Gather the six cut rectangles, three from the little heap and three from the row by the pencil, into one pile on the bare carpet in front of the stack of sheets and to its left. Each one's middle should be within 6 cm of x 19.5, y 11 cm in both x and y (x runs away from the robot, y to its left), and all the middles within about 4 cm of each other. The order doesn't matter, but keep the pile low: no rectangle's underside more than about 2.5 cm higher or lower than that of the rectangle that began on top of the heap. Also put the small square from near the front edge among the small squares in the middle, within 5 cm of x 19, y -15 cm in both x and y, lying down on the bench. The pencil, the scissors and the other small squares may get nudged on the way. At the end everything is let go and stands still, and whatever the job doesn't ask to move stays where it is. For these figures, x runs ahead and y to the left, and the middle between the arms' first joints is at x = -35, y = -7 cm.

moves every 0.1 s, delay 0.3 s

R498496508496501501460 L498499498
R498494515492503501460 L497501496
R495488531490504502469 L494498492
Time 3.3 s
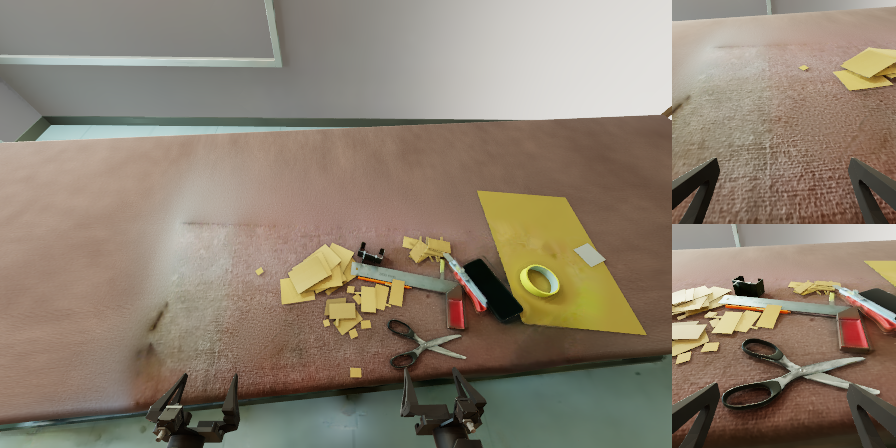C557 R551654259497534594600503502099e565655140 L438656255498535594600503500099e428654134

R491491538486505502490 L490497488
R492497527491503502500 L490498489
R491502526490502502500 L487498488
R493514525483504502500 L486495486
R492506526489503502500 L486496487
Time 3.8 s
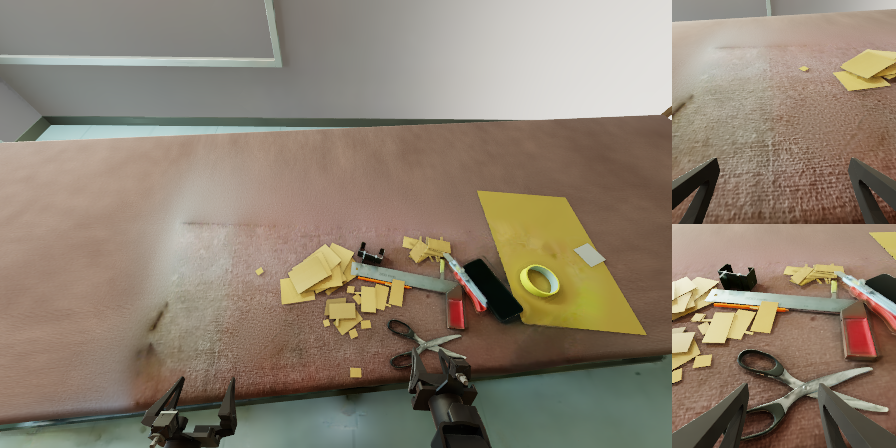C557 R549649271500550587600505497054e561654156 L436656252498535594600503500099e427653131

R489499530491503502500e496488543 L486497486
R493512528484504502500e498484545 L486495485
R492513524487502500500 L486496486
R496504529489504501500 L485496486
R492513526484504502500 L488495487
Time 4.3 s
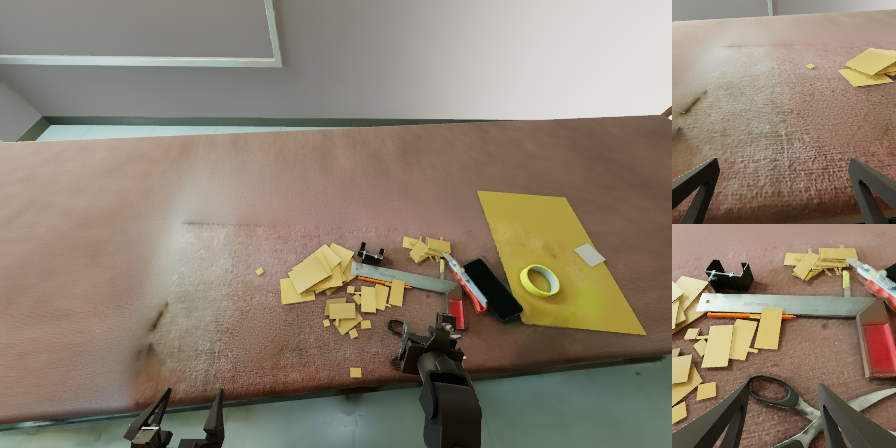C557 R545654281502570571599508490054e557650175 L431654247499534594600502500099e424652126

R492514524486503502500 L488496488
R494508522490502501500e500481532 L490497490
R497514516489503501500e503482526 L493497491
R495518514489502500500 L492497491
R499511514492502500500 L492498492
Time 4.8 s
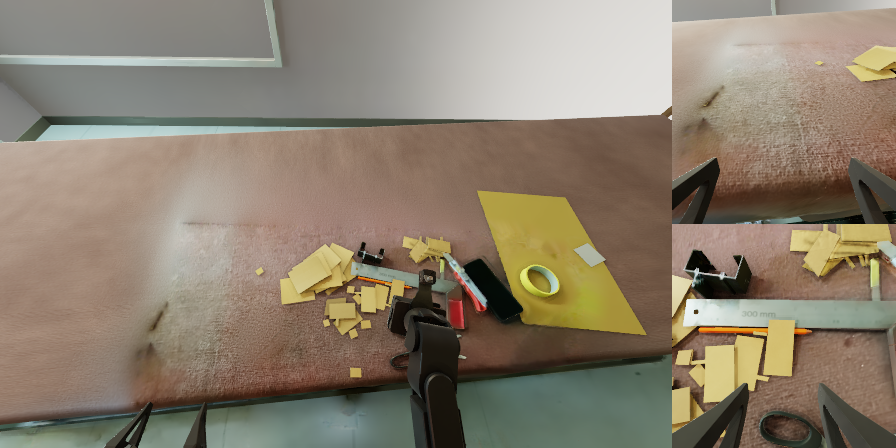C557 R543654293504581559598508484054e555642192 L427653242498535594600503501099e420650121

R498508509494501501500 L495498495
R498511505495501501500 L496498496
R497512503495501501500 L496498496
R497512503495501501500e503492509 L496499495
R496509504497501501500e503492509 L496499495
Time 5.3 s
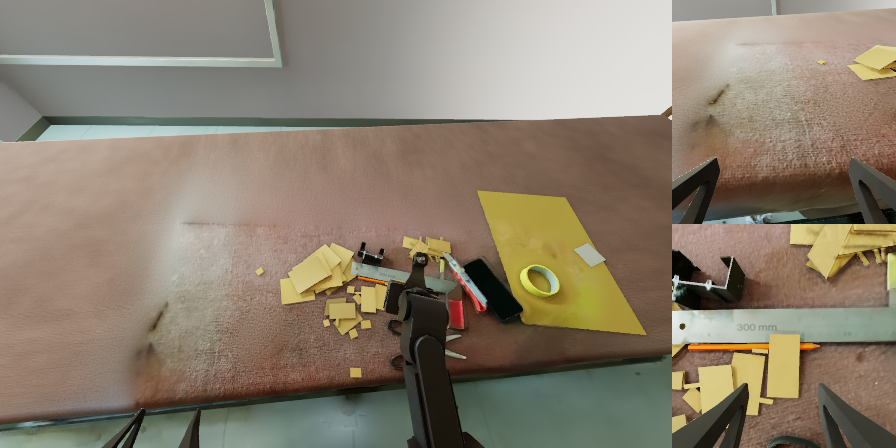C557 R543658300505588548598505480054e555635202 L425652240498535594600503501099e419649118

R498507505497501499500 L497499495
R503509503497502500500 L496499496
R502506502 L496498497
R501504500 L497499497
R501503500 L498499497
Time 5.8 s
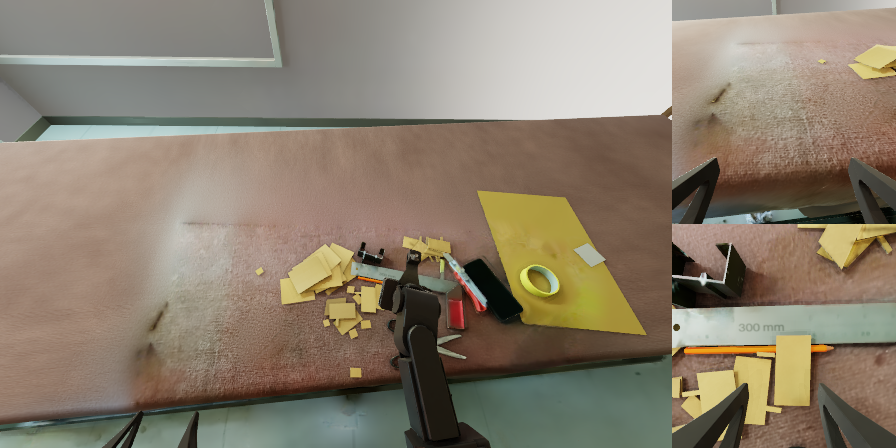C557 R541662301504590544598506479054e554632205 L424652239498535594600503501099e419648118

R501502500 L498499497
L498499497
L498500498
hold
hold
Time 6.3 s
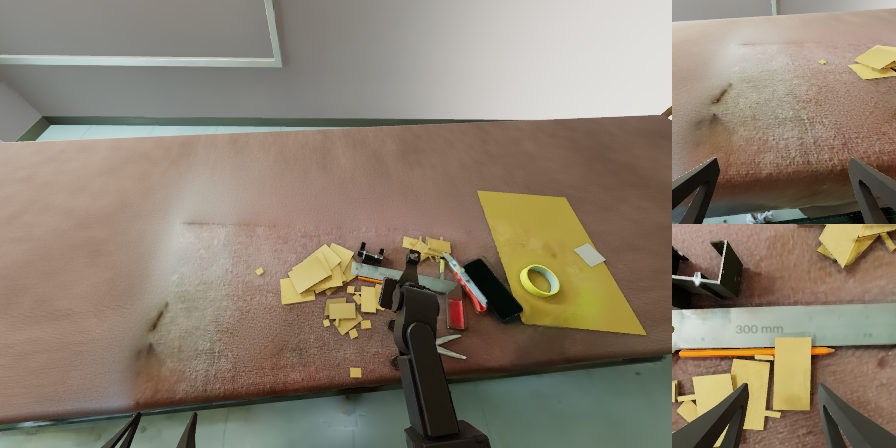C557 R541663302504590543598506479054e554632206 L423652239498535594600503500099e418648117

hold
hold
R503505501
R505510501
R506511500499502499500
R507510500
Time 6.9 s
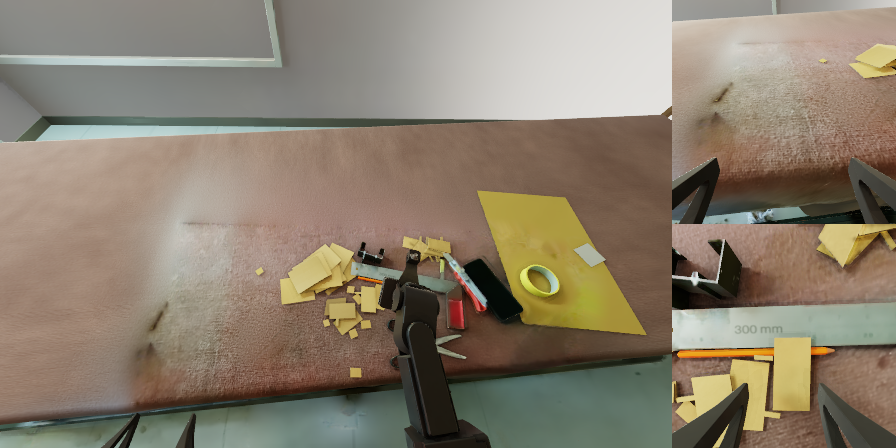C557 R541663302504590543597506479054e554632206 L423652238498535594600503500099e418648117

R506509500
R504505500
R504505500
R503505500e507498501
R503507499e508498501
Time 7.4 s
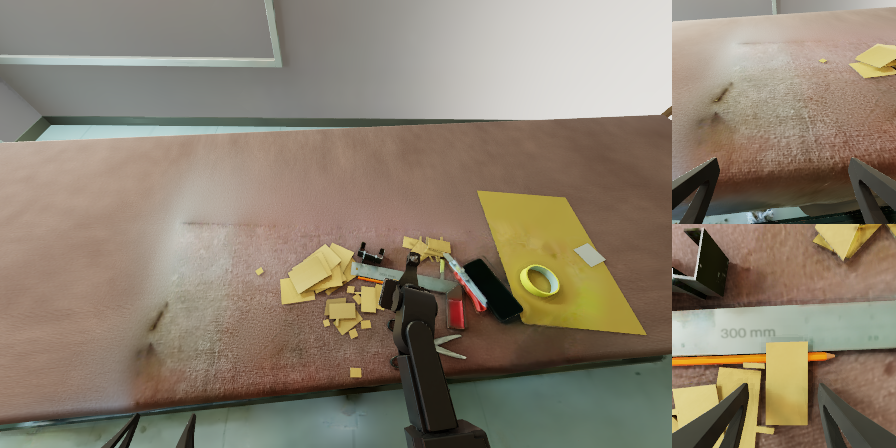C557 R542667302505590543597505477054e555631206 L423652238498535594600503500099e418648117

R505508500
R502507498
R501507497
R501507496
R501507496
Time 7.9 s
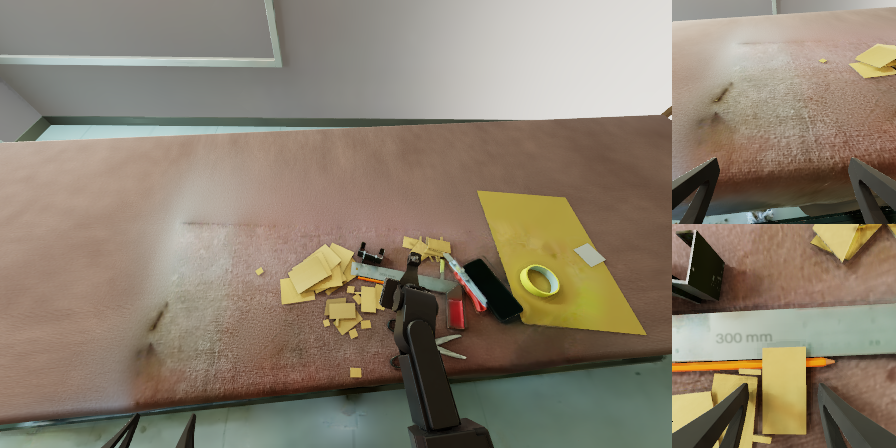C557 R543668303505590544597506477054e556631207 L423652238498535594600503500099e418648117

R501507496
R501506497
R501506497
R501506497
R501504497499500500495
R501503497499500500495
R501503497499500500492
R500503498499499500492
R499502498499499500492
R498502498499500500492
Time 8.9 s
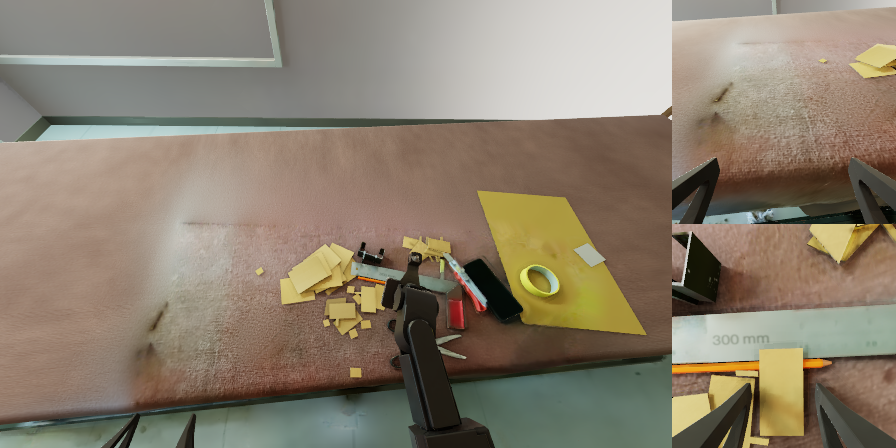C557 R543668303505590544597506476047e557630207 L423652238498535594600503500099e418648117

R497502498500500501492
R496502498500499501492
R497502498500499500492
R498502498500500500492
R498502498500500500495
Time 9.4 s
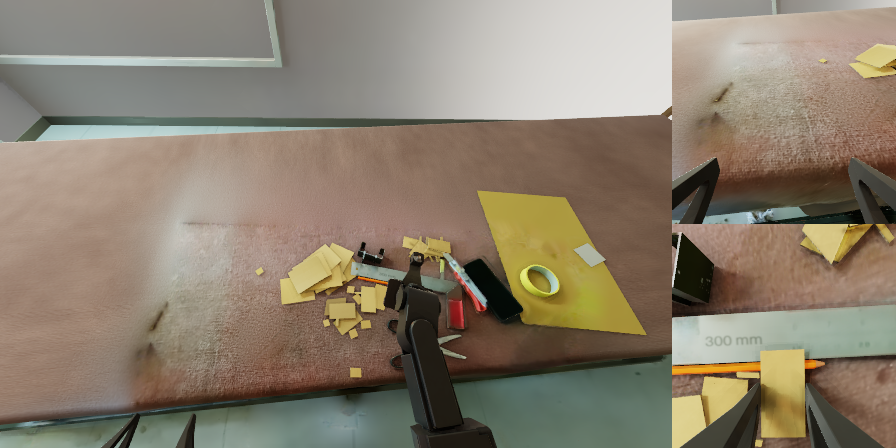C557 R544668303505590543597505476032e557630207 L423652238498535594600503500099e418648117

R498502498500500500495
R498502498500500500506
R498502499
R498502499
R498502499
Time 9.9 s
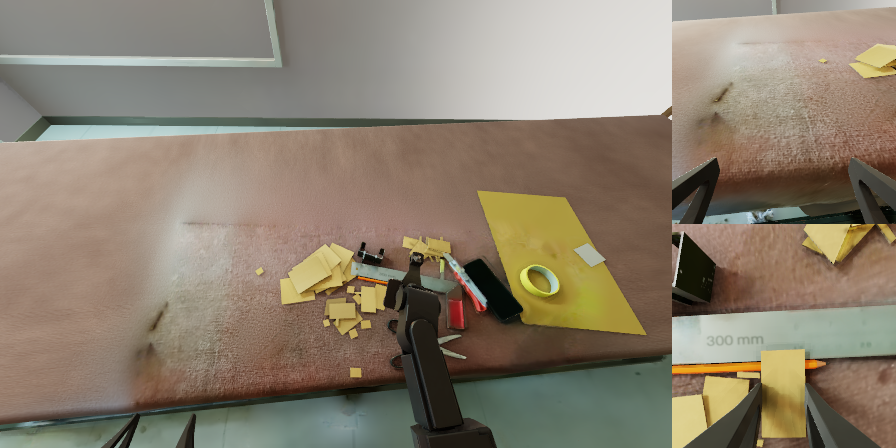C557 R544668303505590543597505476032e557630207 L423652238499535594600503500099e418648117

R498496499
R498490499
R487479496500494500500
R476469495501489500500
R470466497505486499500
R467468499506486499500
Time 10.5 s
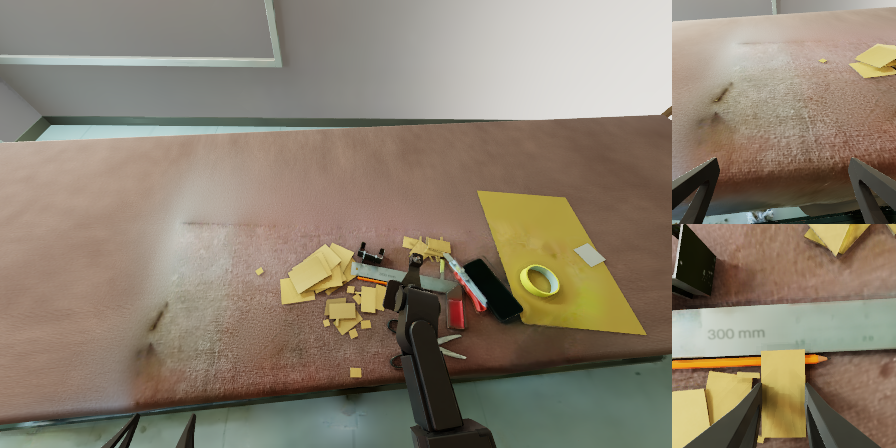C557 R542668300503592539598506479032e557631206 L423652238499535594600503500099e418648117

R472476499504489499500
R471481497504488500500e503497502
R469481496504486500500e505497503
R477483497504488498500
R481484498504489499500
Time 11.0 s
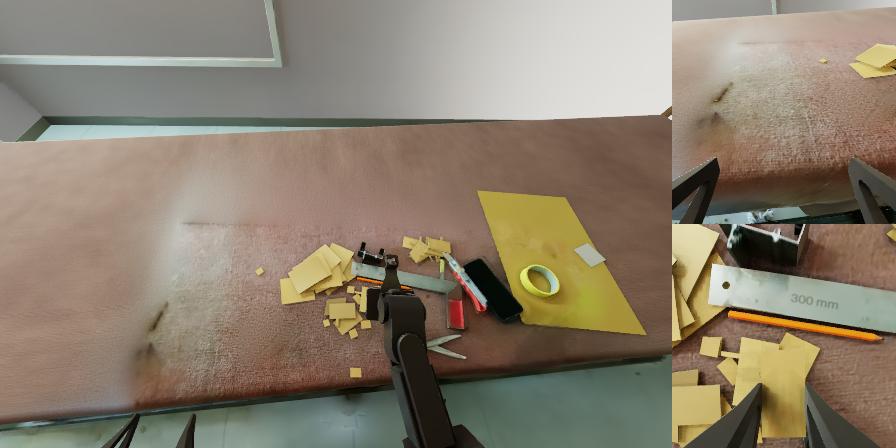C557 R526661296494591540600506502032e556633204 L423652238499535594600503500099e418648117

R473485496503486500500
R476485497503489500500
R474486496503489500500
R467486494503486500500e501492509
R470487496503488500500e503491510
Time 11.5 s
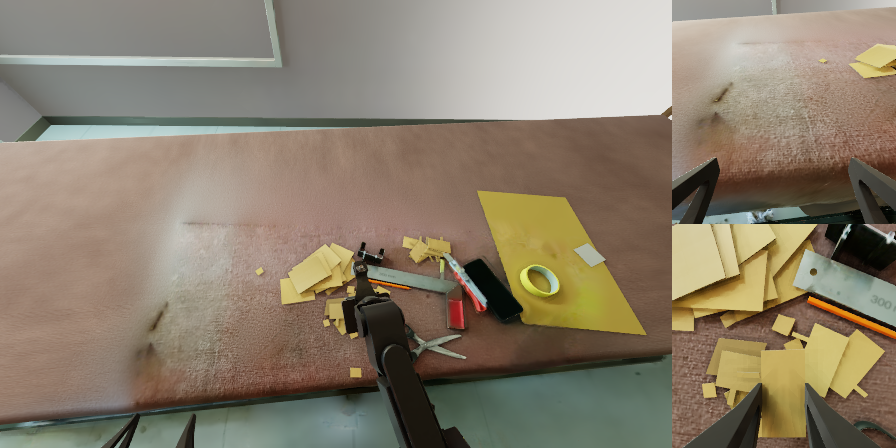C557 R513659291487591539597503524032e556633204 L423652238499535594600503500099e418648117

R475486498504487498500
R474483500504487500500
R476482502504489500500
R472483501504489501500
R467484499504486500500e498484517
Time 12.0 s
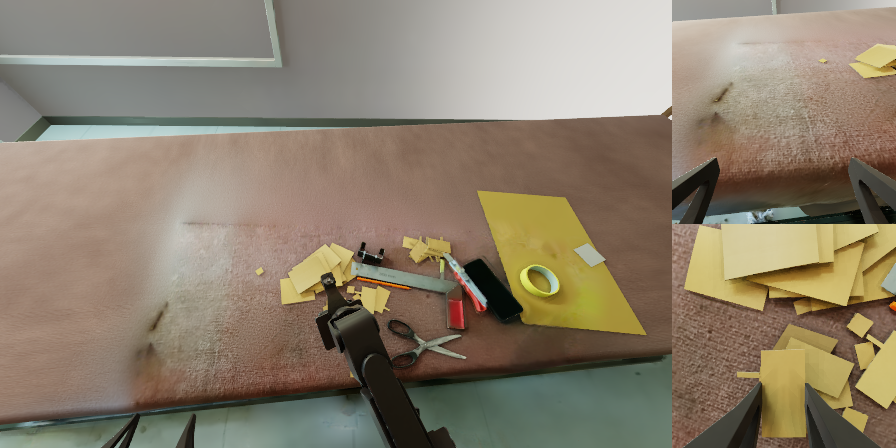C557 R499660284479592534588503547032e554632206 L423652238499535594600503500099e418648117

R472486500503488500500e500483517
R478489502504488497500
R476493501502488499500
R477495500502490499500
R472494500502489500500e492482516
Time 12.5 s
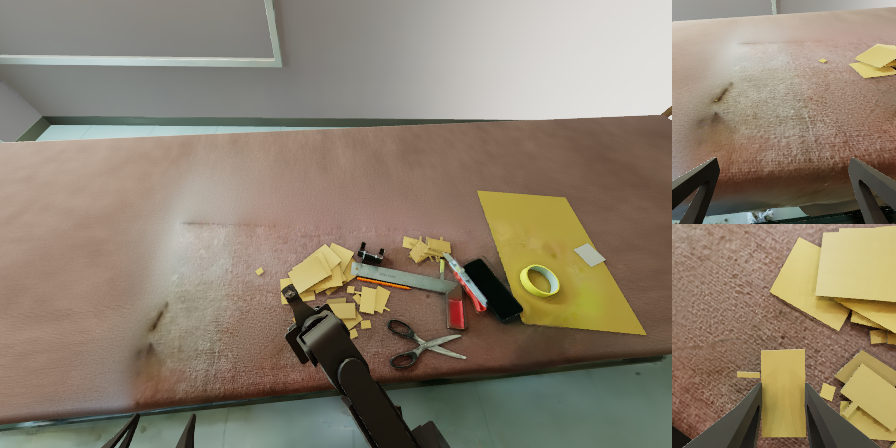C557 R484658280471591531576502565032e552628209 L423652238499535594600503500099e418648117

R470494499502486500500e493479519
R481495503503489497500
R480497502502491499500
R477500500502490499500
R478500501502491499500
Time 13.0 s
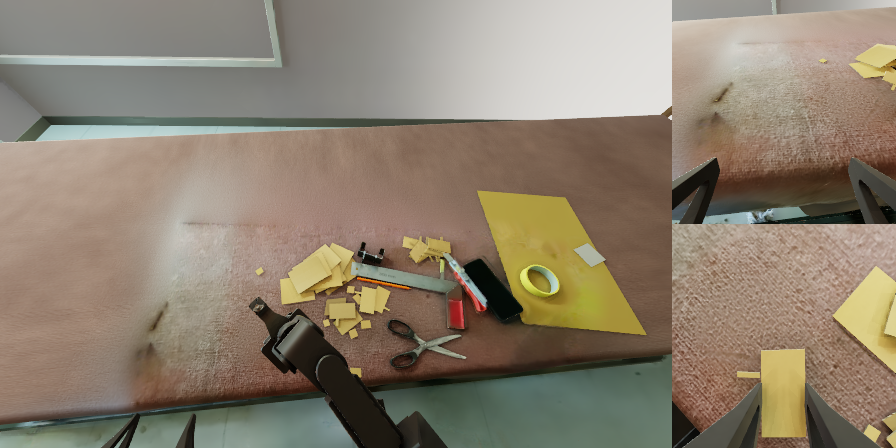C557 R470660275465591523559502581032e547624213 L423652238499535594600503500099e418648117

R487495506502495499500e494481514
R494496508502497499500e498482514
R496498510503496498500
R497500509502497499500
R497500507501498499500
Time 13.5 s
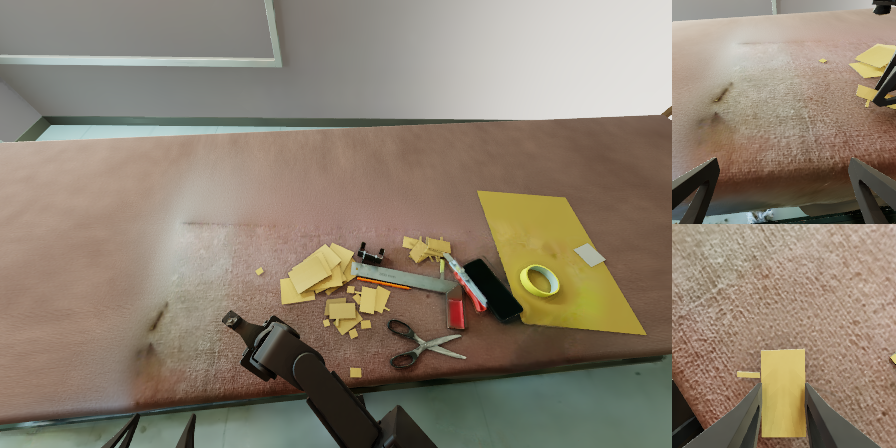C557 R459663270461590518547503588032e542621216 L423652238499535594600503500099e418648117

R496496507
R497496509
R499497510503499499500e499487509
R501496510e501486510
R504494512
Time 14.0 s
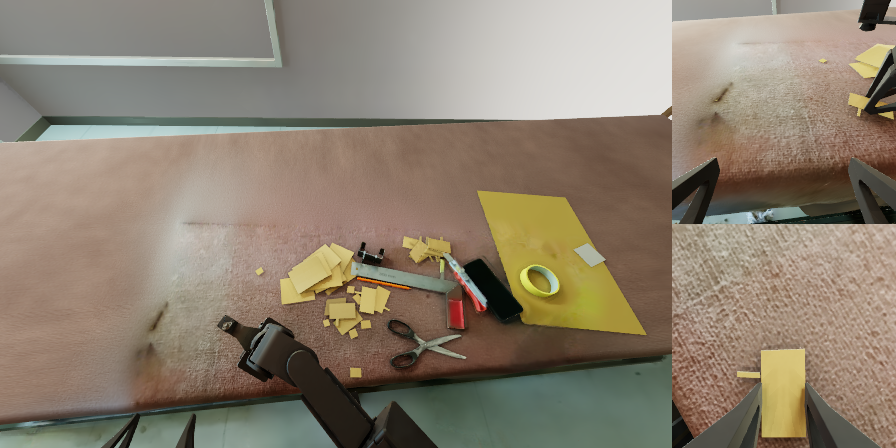C557 R457667270461591516543502590032e540619217 L423652238499535594600503500099e418648117

R505494513
R505494511502501500514
R504493511502501500514
R504492510502501500509
R504492510
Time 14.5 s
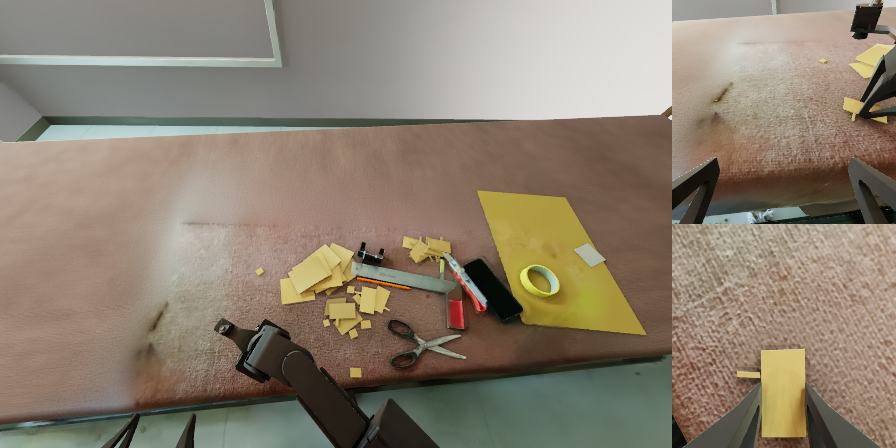C557 R456669269461591516541501591036e540617218 L423652238499535594600503500099e418648117

R504492510
R503492510
R504493510
R504495507
R503499503
R502501501
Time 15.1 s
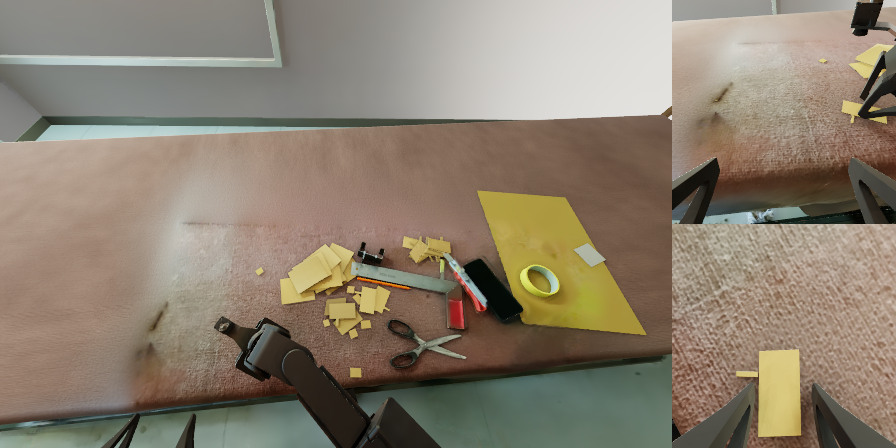C557 R456667271461590518541500591044e540616219 L423652238499535594600503500099e418648117

hold
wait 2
R506493502500504500500
R512485504500507500500
R521480507501511502512
R524480508501515503512
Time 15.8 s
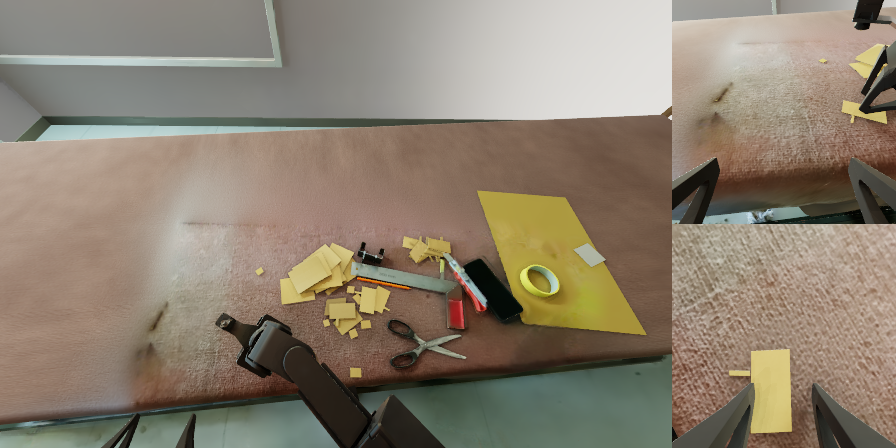C557 R458667272463591519544500590044e541616219 L423652238499535594600503500099e418648117

R515489502500510502507
R516493502501510502500
R522491506501515501500e516505495
R517492503502510501500e515502498
R521494505502510500500
